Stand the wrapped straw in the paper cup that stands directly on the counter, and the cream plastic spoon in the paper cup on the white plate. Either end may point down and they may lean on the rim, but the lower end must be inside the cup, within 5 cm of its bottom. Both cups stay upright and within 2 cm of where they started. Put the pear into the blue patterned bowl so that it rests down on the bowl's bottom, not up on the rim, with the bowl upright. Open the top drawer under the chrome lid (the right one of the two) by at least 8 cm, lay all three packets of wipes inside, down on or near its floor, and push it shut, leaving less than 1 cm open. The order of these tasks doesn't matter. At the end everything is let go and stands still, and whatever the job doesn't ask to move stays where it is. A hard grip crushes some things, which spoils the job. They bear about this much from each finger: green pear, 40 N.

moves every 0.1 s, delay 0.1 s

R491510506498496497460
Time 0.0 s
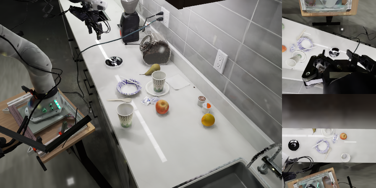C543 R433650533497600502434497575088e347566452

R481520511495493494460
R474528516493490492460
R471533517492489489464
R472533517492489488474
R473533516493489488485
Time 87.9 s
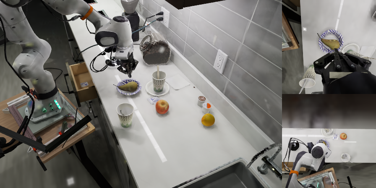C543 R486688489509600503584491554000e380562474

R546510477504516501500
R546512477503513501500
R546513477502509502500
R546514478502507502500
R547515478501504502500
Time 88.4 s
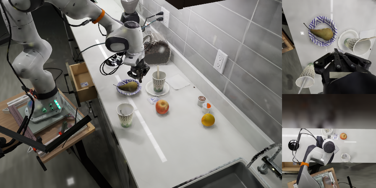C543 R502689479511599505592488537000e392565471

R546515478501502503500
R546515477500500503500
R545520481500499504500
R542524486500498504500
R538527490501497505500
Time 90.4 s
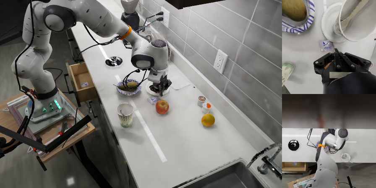C543 R530706470510599506594488533000e421582465

R502507504
R502506504
R501505502
R500502500
hold
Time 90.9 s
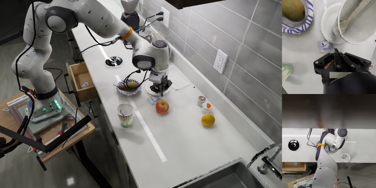C543 R531708471510599506593489535000e422583465

R499499499
R498498500
R498499500
R497499500
R497499500
R498499500
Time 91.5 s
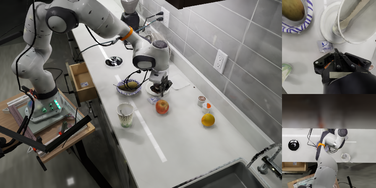C543 R531708471510599506593489535000e422583465

R498498500
R499498500
hold
hold
hold
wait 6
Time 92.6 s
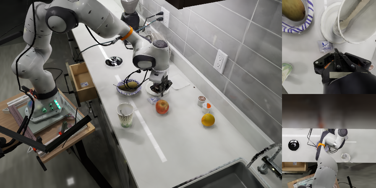C543 R531707471509599505593490535000e422583466

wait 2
R498508501
R498516503
R498520503
R500523502
R503521501
R505520500
R506517500
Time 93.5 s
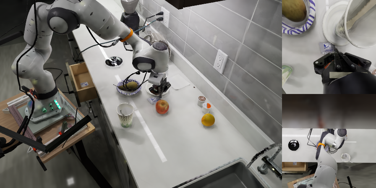C543 R529712471507600505593492535000e423584466

R507515501
R507513501
R507512501
R507511501
R507509500
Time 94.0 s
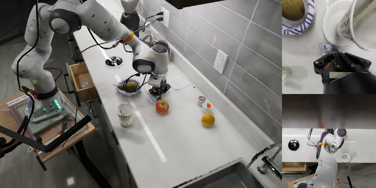C543 R528715471507600505593492535000e425585466

R507508500
R507508500
R497508496
R488509491
R477509487
R468509483
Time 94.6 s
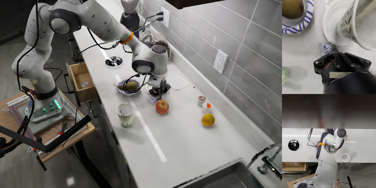C543 R529715470509599505593490535000e424585466

R461509481
R457509481
R462509487
R469509492
R478510497
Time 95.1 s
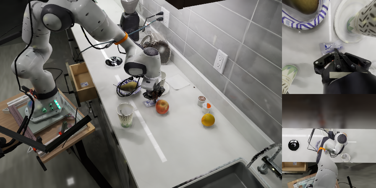C543 R520715464510599504593489536000e419581464

R484509499
R488496500501501501540
R490482500501501501540
R483483500500498502540
R478485500499495503540
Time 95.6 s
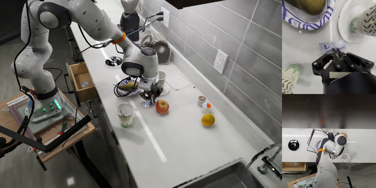C543 R517714463509599504593490536019e417579464

R474490500499493504540
R475494499499493504540
R478496499498494503534
R481496498498495503525
R484496498498496503515
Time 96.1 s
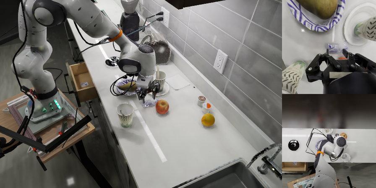C543 R511711463506600503590493543067e413576465

R485496498498496503506
R485496498498496502500
R485496499498496502500
R488496499499497502500
R490496499
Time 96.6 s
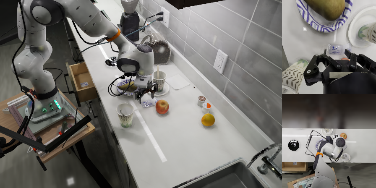C543 R508711463503600502588496547078e412575465

R493496499
R494496499
R494496499
R494496499
R495496499
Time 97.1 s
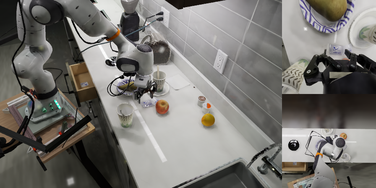C543 R507711463503600502588497548078e411574465

R497497500
R498499500
hold
hold
hold
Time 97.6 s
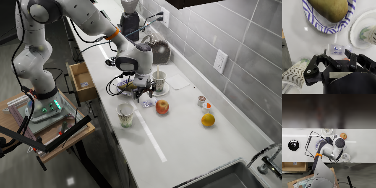C543 R505710463502600501588498548078e410574465

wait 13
R508502499
R514504499499500500500
R514509499
R512514499
R509518500
R508518500
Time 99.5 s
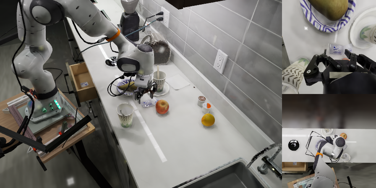C543 R507712463502600501587498549078e412575465

R508516500
R508514500
R508512499
R508510499
R508509499
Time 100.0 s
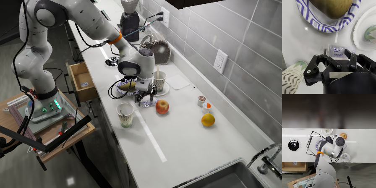C543 R507717463501600501587499549078e415577465

R508508499
R507506499
R507506499
R506506499
R506506499
R498506496
R491506494
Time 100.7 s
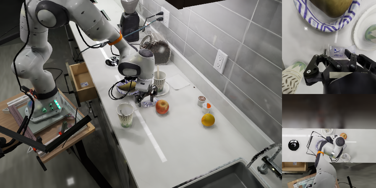C543 R508718462501600501587498549078e416578465

R485503493
R484504494
R480503493
R477504493
R476504492
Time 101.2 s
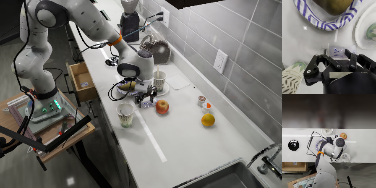C543 R507718461503600500588497548078e416578465

R475504493
R474504493
R474504493
R475504494
R477504495
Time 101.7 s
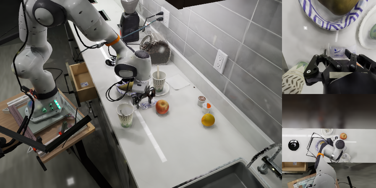C543 R504718460503600500588497547078e414577465

R479504496
R481504497
R483504497
R483504497
R483504497
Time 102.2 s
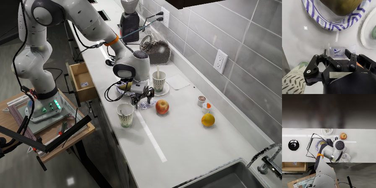C543 R503718459503600500588497547078e413576465

R483504497
R484504497
R484504497
R484504497
R479504496
R475504495
R472504494
R471504494
R474504494
R477504496
R480504497
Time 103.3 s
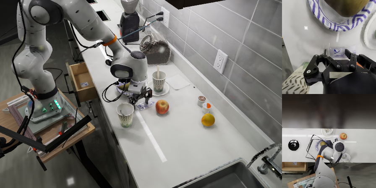C543 R500718458503600499588497547078e411575465

R482504497
R483504498
R486504498
R489504499
R492504499
R493504500
R493504500502499501477
R493504500502499501477
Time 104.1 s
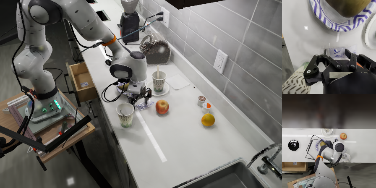C543 R499718458503600499588497547076e411574465

R500500500500500500500
R500500500500500500511
R500500500500500500512
R500500500500500500512
hold
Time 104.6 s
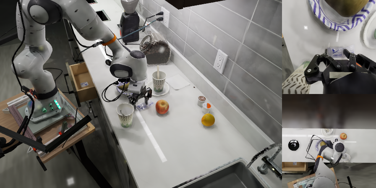C543 R500717458504600499588497547074e411574465

hold
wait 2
R501501499501495501500
R501503498502489502500
R500503498502490502500
R499503499502493502500
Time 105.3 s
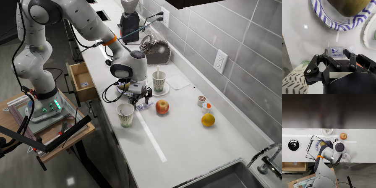C543 R500718458504600499586497551075e411575464

R498502500503496502500
R498501501503497502500
R498501502503498502480
R497501502503498502480
R497501503502499502483
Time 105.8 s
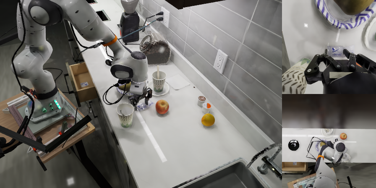C543 R501717457504600499584497555066e412575464

R494504504502499503494
R494504503502499503494
R494504503502499503494
R494504503502499503490
R494504503502500503490
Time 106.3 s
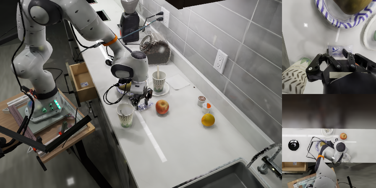C543 R502717456504600500583497555061e411575464

R494504503502500502490
R495504503
R495504503
R496504503
R496504503
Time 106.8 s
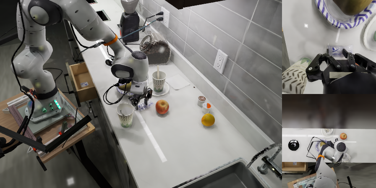C543 R501717457503600500583497555061e411575464

R496504503
R496504503
R496504503
R496504503
R496504503
R491483507501499501490
R486463511501497501490
R477456519500493501490
R471452524498490500490
R463455527498489499490
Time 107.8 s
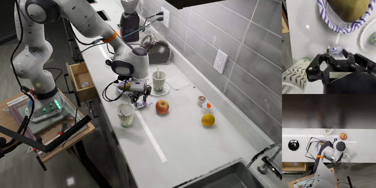C543 R499712460500600502581499559061e407572465

R458462529497488499490
R455466528497487499490
R455469527496487499490
R455470526496487498490
R456471526496486498490
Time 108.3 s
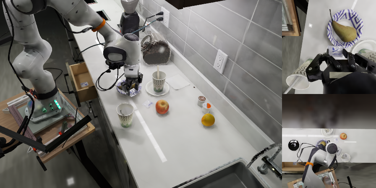C543 R487701472499600500571501571061e393566470

R456472525496486498490
R456474525496486498490
R456477526496486497490
R456479526496486497490
R455482526496486497490
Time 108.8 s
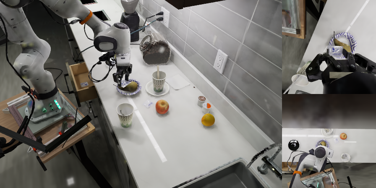C543 R474695484498600497557504582061e378562473

R455485526496487497490
R456487527497487497490
R457490527497487497490
R457493527498487498490
R458495527498487498490
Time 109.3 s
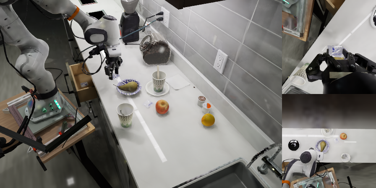C543 R459693496498600492541508591061e365561475

R458497527498487497490
R459499527498487497490
R460500527498487497490
R460500527498488497490
R461500526498488497490
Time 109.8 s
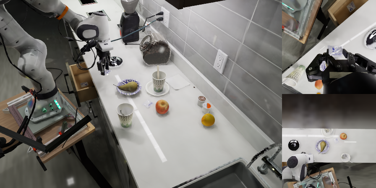C543 R444694508499599489525511596061e356562475

R462500526499488497490
R462500526499489497490
R463501526499489497490
R463501527498489497490
R463501527498489497490
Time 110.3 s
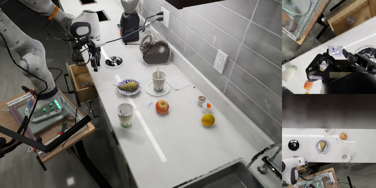C543 R430697520500599487507513599061e350563473

R464502527498490497490
R464502527499490498490
R465503527499490498490
R465503528499490498490
R465504529499490498490
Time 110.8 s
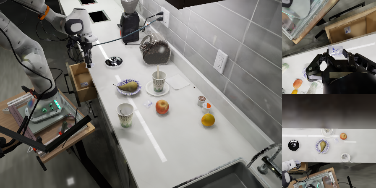C543 R416698531503599484489516598061e349563472

R465505532499490499490
R465504535499490499490
R466505537499490499490
R467508537499490500490
R468512536499489500490
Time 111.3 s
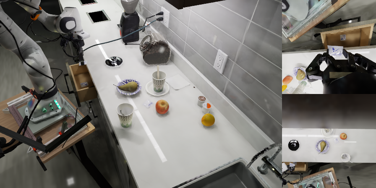C543 R402701542506598482473519594061e350563474

R470515535499488499490
R478526530500491499490
R485536526501495499490
R490542522
R495548517
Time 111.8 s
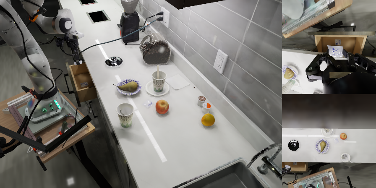C543 R391709551509597479460523589061e360563483

R498551515503502501490
R499553513503502502490
R498554512503503502490
R497555511503503503490
R496555510503503502490
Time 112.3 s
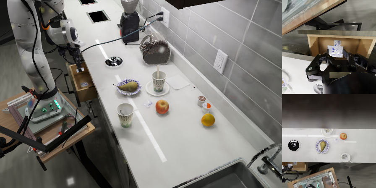C543 R391726552510597479459524588061e384568497

R495552509503502502490
R495546509503502501490
R496538509503502500490
R497531509503502500490
R498524509503501499490
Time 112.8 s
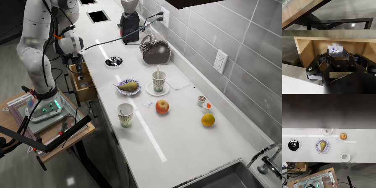C543 R390743552508597478460523589061e399579510

R499519508504501499490
R500513507504501499490
R500511506504501499490
R500509506504501499490
R499509506504501499490
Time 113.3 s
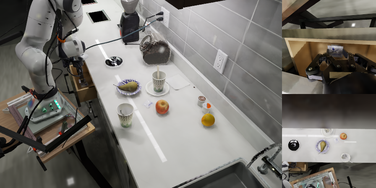C543 R390749553508597478460523589061e402584515

R499510506504501499490
R499510506503501499490
R499507505503500500490
R499504506504500500490
R500502505504500499514
